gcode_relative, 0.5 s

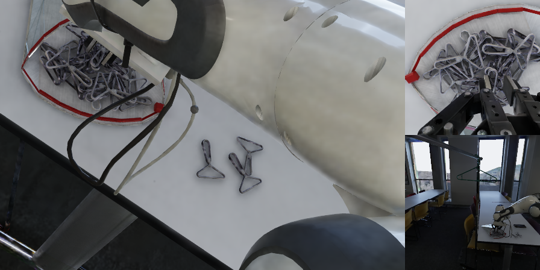R 751 -106 45, 8 -1 -100, 63 78 4, 22. Camera 302 210 696, 38 -52 -76, -22 -85 47

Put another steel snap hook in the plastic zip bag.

G91 G1 X-51.5 Y-14.2 Z29.8 A0.0 B0.9 C6.7 S22.0
